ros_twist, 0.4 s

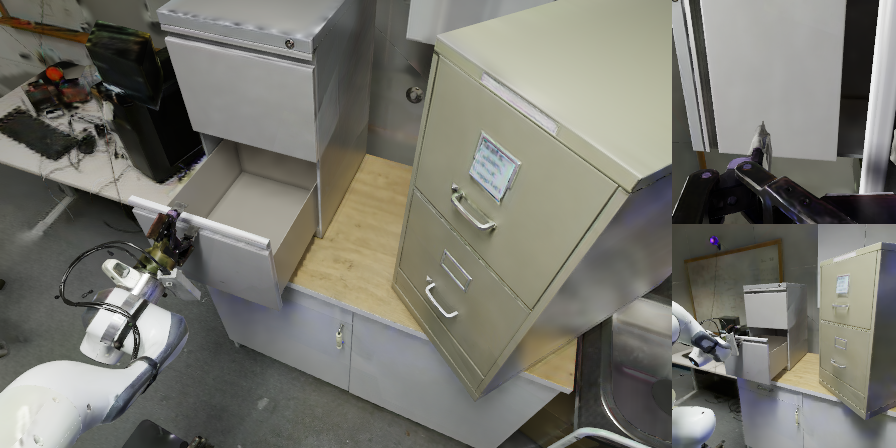R 540 244 375, 98 9 19, 19 2 -98, 80. Camera 107 -351 1113, 57 29 -77, 45 -89 0

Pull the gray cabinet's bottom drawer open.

twist: {linear: {x: 0.009, y: 0.000, z: -0.022}, angular: {x: -0.04, y: 0.37, z: 0.00}}
gripper: {position: 0.079}
